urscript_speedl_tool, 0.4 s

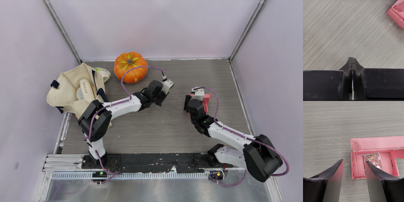R 215 838 480, 6 36 93, 100 -2 -6, 40. L 51 854 511, 53 63 57, 71 4 -71, 0. Camera 962, -2 87 50, 100 2 0

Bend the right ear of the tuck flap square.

speedl(in_tool([0.012, -0.001, 0.030, 0.02, 0.00, 0.01]), a=5) # right
rq_move(139) # right
speedl(in_tool([0.000, 0.000, 0.000, 0.00, 0.00, 0.00]), a=5) # left
rq_move(255) # left
